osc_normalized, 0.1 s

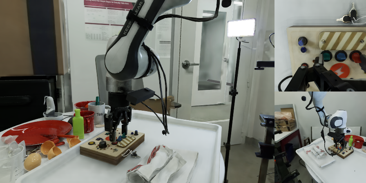R 651 -53 49, 1 2 -100, 9 100 2, 69. Camera 351 487 328, 38 -90 -18, -92 -39 1

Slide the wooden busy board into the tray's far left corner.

[0.009, 0.105, 0.001, -0.003, 0.006, 0.015, 0.34]
